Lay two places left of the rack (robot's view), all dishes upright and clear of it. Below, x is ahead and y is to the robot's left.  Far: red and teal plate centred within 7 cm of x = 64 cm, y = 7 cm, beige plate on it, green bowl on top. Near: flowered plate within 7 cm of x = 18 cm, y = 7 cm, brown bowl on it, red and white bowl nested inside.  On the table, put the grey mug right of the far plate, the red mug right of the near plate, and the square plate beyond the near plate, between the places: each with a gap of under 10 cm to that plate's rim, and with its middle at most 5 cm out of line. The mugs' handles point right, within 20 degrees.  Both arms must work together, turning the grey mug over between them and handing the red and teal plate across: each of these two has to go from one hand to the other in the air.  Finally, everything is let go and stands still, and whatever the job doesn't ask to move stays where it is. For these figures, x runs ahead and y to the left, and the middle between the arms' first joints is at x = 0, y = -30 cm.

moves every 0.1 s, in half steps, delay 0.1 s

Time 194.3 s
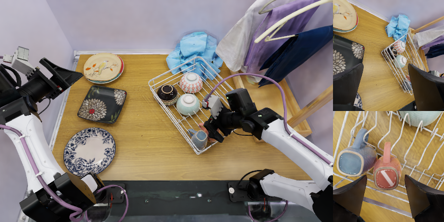C560 R540686336451580535554496584070 L419633361540525588571431488086

R498514504
R498512501
R500510500
R501512497
R501508497
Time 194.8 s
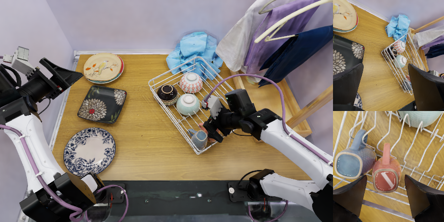C560 R540687337451580536554495584070 L419633361540525588571431488086

R500504500
hold
hold
hold
hold
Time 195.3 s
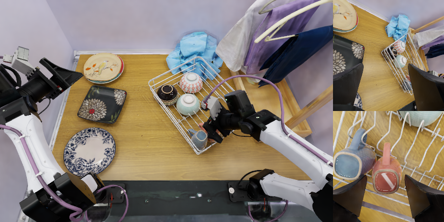C560 R540688337452580536554495584070 L419633361540525588571431488086

hold
R500500500500500500460
R500500500500500500460
R500500500500500500460
R501500497498500501460
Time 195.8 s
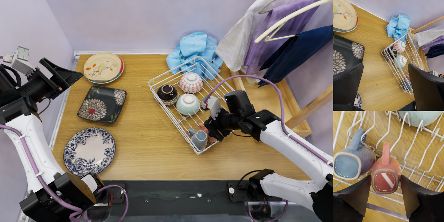C560 R540688337452580537555494584055 L419633361540525588571431488086

R501500497498500501460
R501500497498500501460
R501472497 L527504498491508489500
R501446497 L551510495484516477500
R499416498499502506490 L569514493478522471500
R497390499500502512490 L575516492476524468500
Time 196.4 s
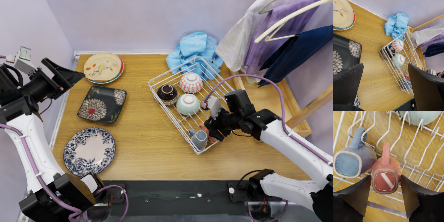C560 R540687336453581536555495583055 L422633361544526586569428487086

R495386503502502515490 L564518493476520468500
R493384500499504522490 L559516492475518471500
R493386500497506525490 L559516492475518471500
R490384499495506529490 L560520491474518469500
R489410497495504526490 L545518493478514476500
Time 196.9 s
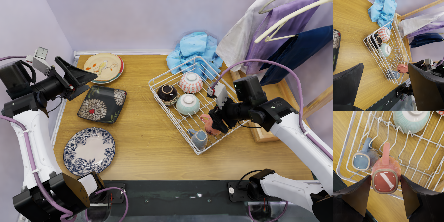C560 R540669337448577537558499582055 L434634360558527577555418488086

R476424503493506535490 L553520491475516471500
R464438506491508543490 L565522491473520467500
R453442515490510553490 L583526489467526462500
R441438527493512561490 L588524490466528460500
R435440535498512565490 L586518494468526459500
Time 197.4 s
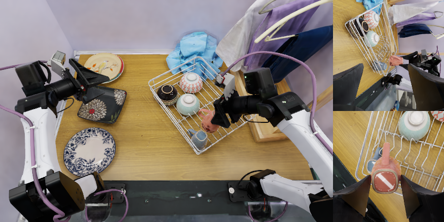C560 R536660338437569537562516577055 L446638357571527565539408495086

R433446536497512568490 L583516494469526458500
R433446536499512567490 L583514494469526458500
R433436539503514569490 L582510496470526460500
R434426541505514570490 L582506496470526460500
R434420541506514571490 L582504496473526460500
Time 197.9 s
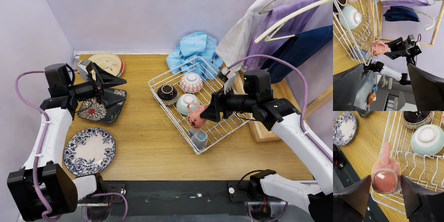C560 R527659342423550540562542566055 L462642355586519548516402510086

R434414541508514570490 L582504496472526458500
R433412539509514572490 L581500497475526459500
R433410536511512571490 L555492501484518470500
R435414540510514569490 L530482503493508481500
R441416546509518567490 L509474504504502491500
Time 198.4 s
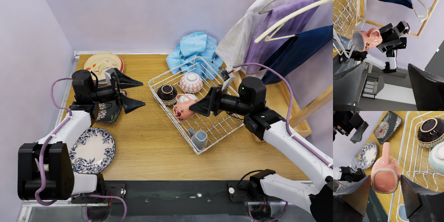C560 R517655347415525547551566556055 L476646354595507531498404528086

R445414548509520567490 L504482502504500495500
R465416538513518555490 L503494501
R470412535514518553490
R475412532514518550490
R474418530514516550490 L503504501
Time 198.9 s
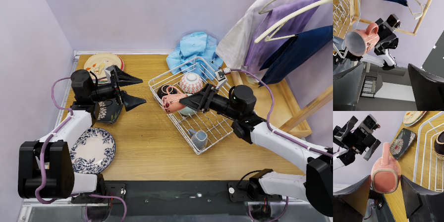C560 R508652352416505554535580548055 L477643354595503531495403525086

R482432525514514538490 L503506501
R490436522514514534490 L501506502
R491432520515514533490 L501506502
R488434519514512534490 L499504503
R487442517511512533490 L499504503
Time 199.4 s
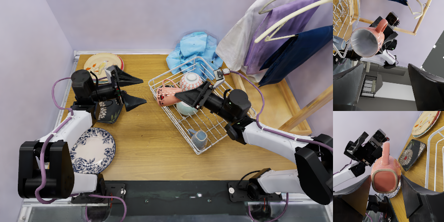C560 R504648355419492559525585546055 L477643354595503530495403525086

R490446518511512533490 L499504503
R493442516512512530490 L499504503
R498442513514510527490
R504442510515508521490
R506444506516506518490
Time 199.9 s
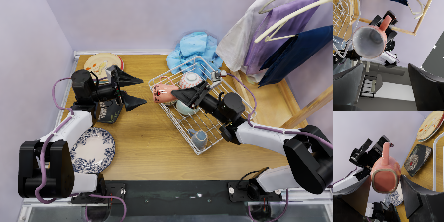C560 R502648357423486562519588543055 L477643354595503530495404526086

R505450504514506515490
R505454504513506513490
R505458504513506513490
R504460502513504510490
R504466502512502509490
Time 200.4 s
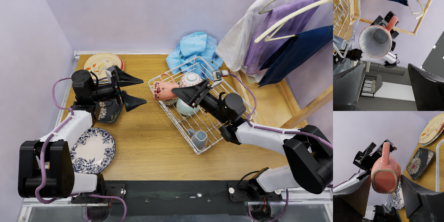C560 R502645358425482563516588545055 L477643354595503530495404526086

R501476502509502506490
R498484501505500504490
R498490501
R498496501
R498496501
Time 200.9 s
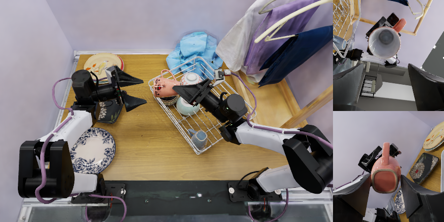C560 R503641358426476563514586549055 L477643354595503530495404526086

R498498501
hold
hold
hold
hold
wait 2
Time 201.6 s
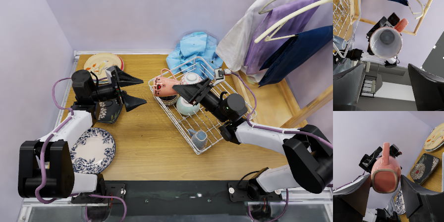C560 R503641358426476563513586549055 L477643354595503530495404526086

hold
L522500505500502496500
L546502509500504493500
L565502514500504493500
L567494517
L555484518504498495500
L544476522507496496500
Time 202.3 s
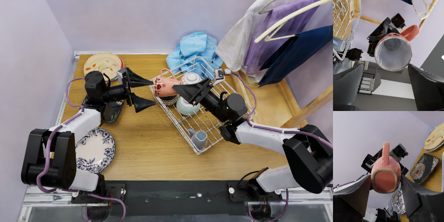C560 R503641358427476564514586549055 L486647355596503527494405530086

R495500496 L544474518508498498500
R491500489502494499490 L546474509508502498500
R488498484502492499490 L537478503508504498500
R495494491 L522478510506500499500
R503492501 L515476517508498498500
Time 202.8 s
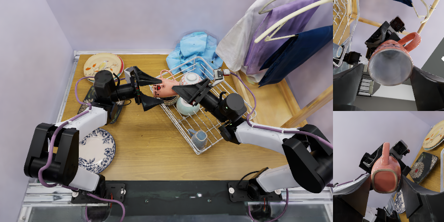C560 R502642358425478563514587548055 L493647357596503527494405530086

R506492506 L519472516508498498500
R506492506 L523474514508500498500
R506494506 L523474511508500498500
R505496504 L516474511508500498500
R505496504 L511474510508498498500
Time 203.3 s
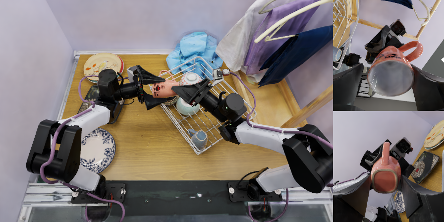C560 R502642358425477562514587548055 L496647358596503528494405530086

R505496504 L505474509508498498500
R504496502 L504474507508498498500
R503496501 L506474506508500498500
R503496501 L505474504508500498500
R503496501 L505476504508502498500
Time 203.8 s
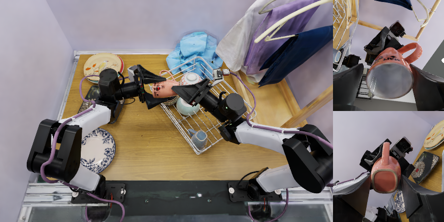C560 R502642358425477562514587548055 L496647359596503529494405529086

R503496501 L503484501
R502496499 L500492500
hold
hold
hold
hold
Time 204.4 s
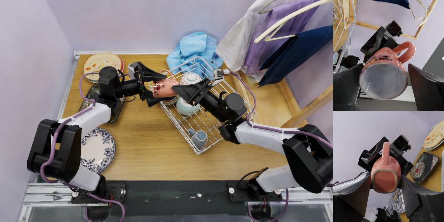C560 R502641358426477563514587548055 L497645359596501529493404527086

hold
hold
hold
L500500500500500500460
L500500500500500500460
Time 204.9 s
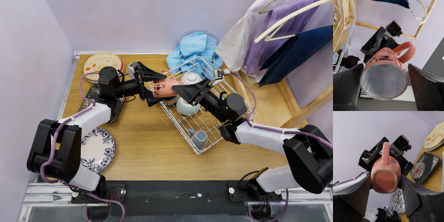C560 R502641358426477563514586548055 L497644359596501529493404526081

L500500500499500498460
L500500500499500498460
L500500500499500498460
L500500500500500500460
R499504498
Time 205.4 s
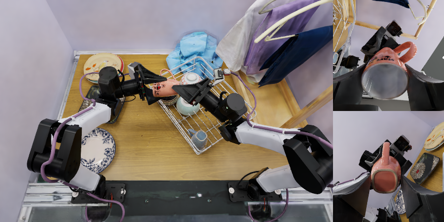C560 R502641358426476563513586549055 L497644359596501528493404526067

hold
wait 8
R500504500500500500516
R500502500500500500516
R500502500500500500516
R499510503
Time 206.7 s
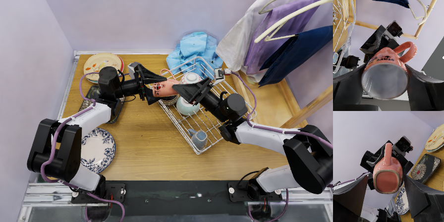C560 R502639358426474562512586550068 L497644359596501528493404526067

R498516504495500496500
R498518504494500494500
R498516504495500496500
R527516498494500494500
R557514493495500491500
R583510486494500490500
R570520473495496477500 L488504488507504512490
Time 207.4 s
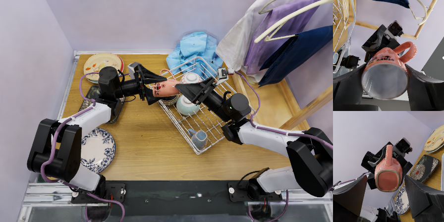C560 R507638358427475563514585550070 L497644359596501528493404526067

R541540460493490462500 L478512476516510526490
R515564456492484449500 L467514466524516535490
R510586459490486438500 L461500456534522540490
R511590465490488434500 L453498451539524540490
R514584466492490434500 L455508446536526543490
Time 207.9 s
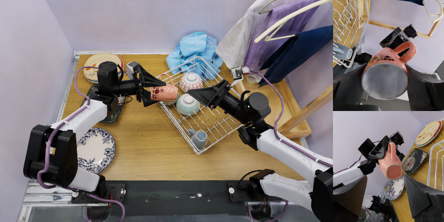C560 R515639351421487560527581552070 L494648357596514525510402519067

R517572466495490435500 L455522438530528545490
R520572464495490435500 L453526435527530544490
R520574464495490435500 L452524433527530544490
R520574460495490435500 L448524435527528544490
R523574458497490434500 L450522437527526544490
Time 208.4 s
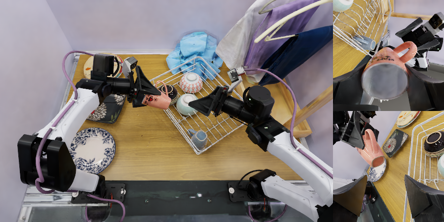C560 R518647345419515557550568553070 L487651350592536516537407497067

R522570456497490434500 L448522438527526544490
R526566458499490433500 L449520440527526544490
R530564461499492433500 L449514440529526543490
R532564461499492433500 L452508441531526542490
R535564462499492433500 L450506442531526542490
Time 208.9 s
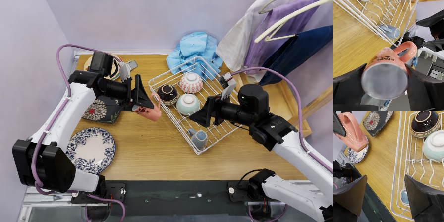C560 R520655337425541552566548557070 L479657343580558513559423477067

R537564461499492433500 L454506441531526542490
R538564463499494433500 L455506443529528543490
R539564464499494433500 L455508446529526543490
R541560468501494433500 L454508448529526543490
R542556469501494433500 L453510451529524543490
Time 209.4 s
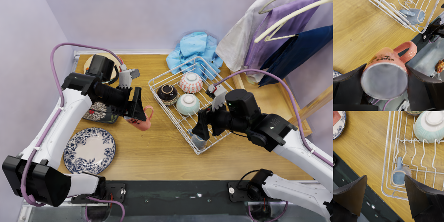C560 R523664329439564547574525562070 L471660335564575515572447456067

R544552468501494433500 L453516451527524544490
R540538480502498450500 L453542454526524545490
R534524491502500466500 L454568456522522547490
R529514501502502477500 L460592466518518541490
R519508505502502485500 L469596484518514533490
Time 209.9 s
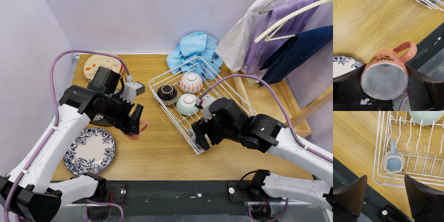C560 R526670323456578545576505565070 L464666327546586521575475439067

R514506503502500487500 L480576503518510522490
R511504503501500490500 L488570512519508516490
R508504502502498492500 L496564517518508510490
R504504500 L499562514517508508490
L500542512513506506490
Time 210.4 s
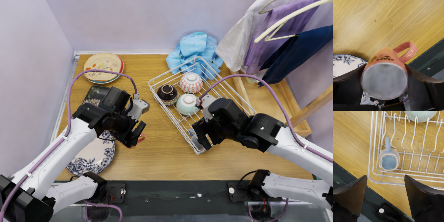C560 R529671324461579547577500564070 L461682325534591523574490433067

L503532512512506504490
L502528511511504503490
L501532506509504504490
L498532501507504503490
L499524503507504503490
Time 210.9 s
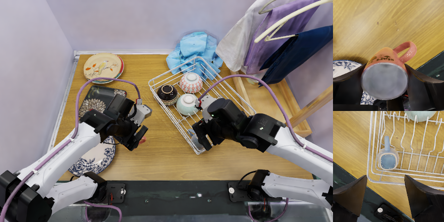C560 R529671324462580547576499565070 L461689326531591527573495432067

L499520503506504501490
L501520502506504501490
L500522500504504502490
L499522498504504502490
L499516498
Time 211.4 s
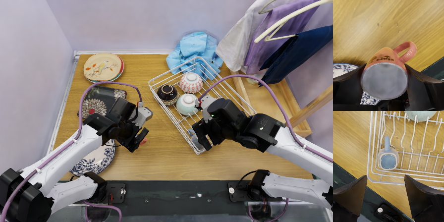C560 R529671324462580547576499565070 L461693326531591528572497431067

L499510498
L499506498
L499506498
L498506497
L498506497
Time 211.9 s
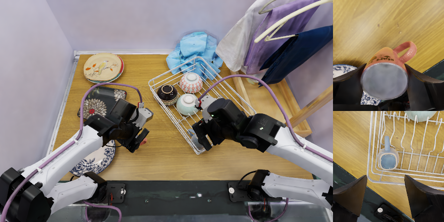C560 R529671324462580547576499565070 L461694327530591529572498431067

L498504497
hold
hold
hold
R496514512502494503500 L500516500
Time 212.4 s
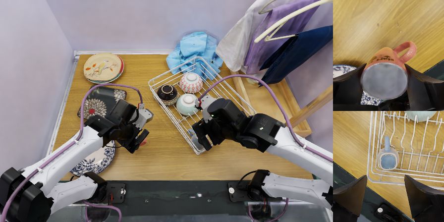C560 R529671324462580547576499565070 L461694326530591529572498430067

R493526523503488505500 L500532500
R484544531503488505500 L500538500
R484558531501492502500 L501530502
R481550523500492500500 L504516507
R486546516 L505514509
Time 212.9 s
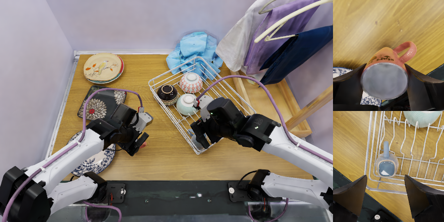C560 R527676327459578546574499568070 L460699325530591529571498430067

R495542510 L504516507
R499542506 L502520503
R502536503 L501516502
R503532505 L501512502
R505532504 L501508502
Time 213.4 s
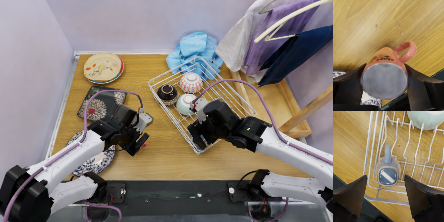C560 R525681328457578546573499569070 L461701326531590530571499430067

R506538501 L500508500
R507540500 L500508500
R506538501 L499508498
R506534501 L500504500
R507528500
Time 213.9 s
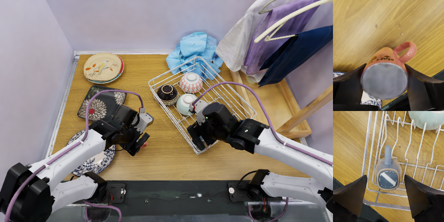C560 R525684329457577546572499569070 L461702326530591529571499430067

R507522500
R507520500
R509520499
R509520499
R509518499
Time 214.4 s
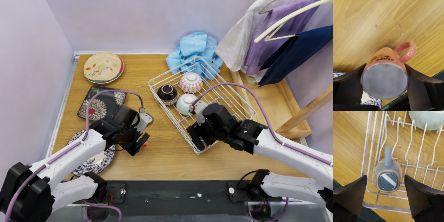C560 R525685329457577547572499569070 L461702326530591529571499430067

R504512500
R502504499
hold
hold
hold
R500500500500502500460 L500500500500500500520
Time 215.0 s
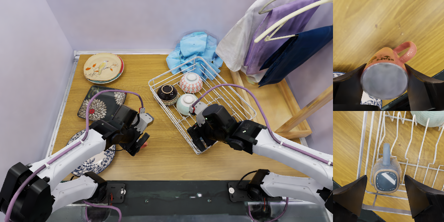C560 R526687329458578545572499569070 L461702326530591529571499430067

R500500500500502500460 L500500500500500500520
R500500500500502500460 L500500500500500500519
R500500500500502500460
R500500500500502500460
R500500500500502500460
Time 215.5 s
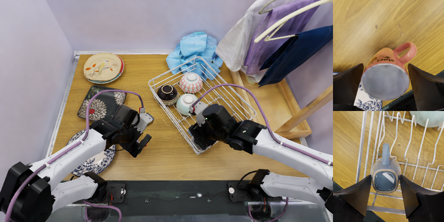C560 R526687329458578546572499569053 L461702326531591529571499430085

hold
R499472498 L491470489
R499446498 L484442482
R500404500499502506490 L486400485
R495368503501504513490 L490372492
R491340508504506526490 L498360497496498498500
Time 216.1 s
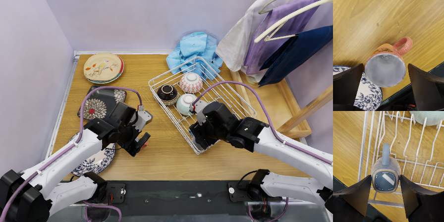C560 R526682328459579545572499569053 L461693326532590531571499430086

R494332506503508536490 L500366496489496497500
R490360513502510546490 L501404494480488487500
R479390523502512553490 L501442494473482475500
R466430528501510556490 L500478493469476465500
R450444538504510561490 L509484495469474458500
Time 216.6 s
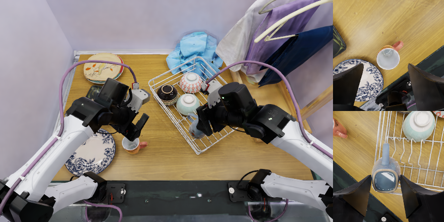C560 R525660332447570549576512564053 L462670331537587533575493434086

R441448548508508566490 L522478501475476452500
R438446552510510569490 L529472508477476448500
R436432556515510573490 L532468513481476446500
R433424560518510576490 L533468520483474445500
R433418560518510576490 L534468521483474445500
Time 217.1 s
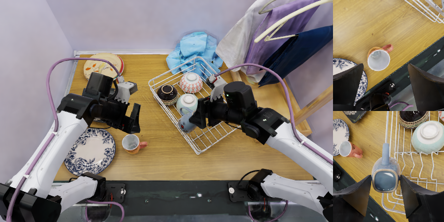C560 R518661339435554553575536556053 L463668333552580530580466451086

R437414562519510577490 L533472520483474445500
R438414564519510577490 L532476518483474445500
R440414563521512576490 L529478517480474444500
R442410562521512576490 L529472520482474443500
R445402560524512577490 L529466520484474444500
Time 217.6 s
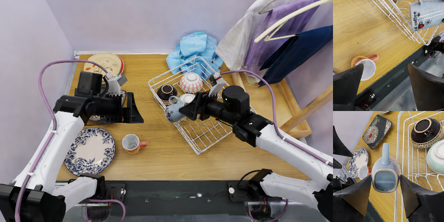C560 R509660348426530560564559549053 L467665337566567534575441470086

R448396560525514579490 L529464520486474443500
R454394559525516579490 L527460521489474444500
R455392556526516580490 L525454522489474444500
R458388550526516580490 L522452524490474442500
R473392533525512564490 L520452525489474444500
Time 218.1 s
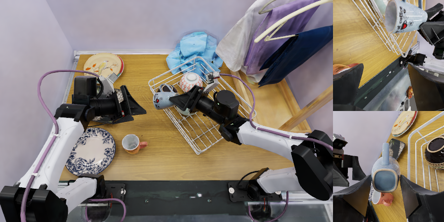C560 R500659359426505567546576545053 L471662342576550541559420490086

R490394518524510551490 L520454525490472445500
R501394506525506536490 L518450526490472445500
R503404501522504529490 L517450527493472446500
R502424499518502522490 L517448527493472446500
R501432497516502518490 L515448528493472446500
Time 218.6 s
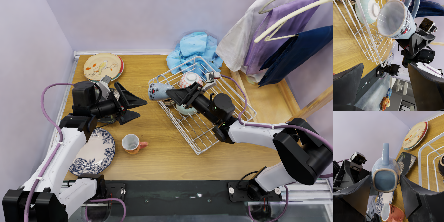C560 R498653363430490570535581546053 L474658346579532552534406508086

R501438497515502517490 L511454521496480460500
R501446497515502512490 L510454520499480463500
R502456499511500510490 L507456519501480467500
R503466501509500506490 L508466516499480468500
R501476502505500504490 L507470515496480467500
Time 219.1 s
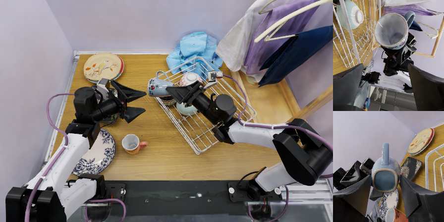C560 R498648362431482570530581550053 L476653351577519561510402517086

R501488502 L503468517499480468500
L503468517499480468500
R501508502 L502472515500482474500
R501510502 L499478510500486481500
R498510501 L497484507503492489500
